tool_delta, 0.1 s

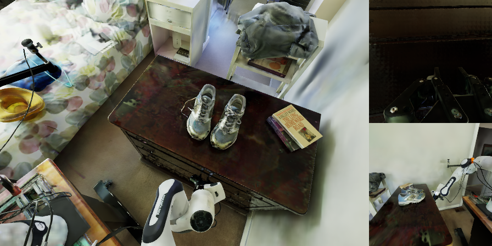R 105 906 152, 15 84 52, -90 -10 42, 35. Camera 709, 1 89 46, 100 -1 0

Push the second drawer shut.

R502501496500500500501
